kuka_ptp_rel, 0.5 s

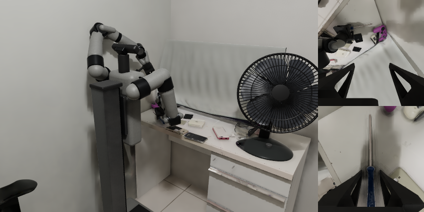R joints -13 8 -48 -110 -5 76 -24, 416 112 19, 24 43 -87, 87 -49 0, 44. L joints -143 37 -128 -103 -61 -32 -2, 396 169 330, 55 3 -84, 47 82 33, 89. Camera -835 -954 715, 71 61 -34, 65 -76 0

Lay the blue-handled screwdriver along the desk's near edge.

R: PTP_REL {A1 -0.29, A2 -0.11, A3 0.01, A4 0.23, A5 0.15, A6 0.16, A7 -0.03}
R: GRIP(30.1)
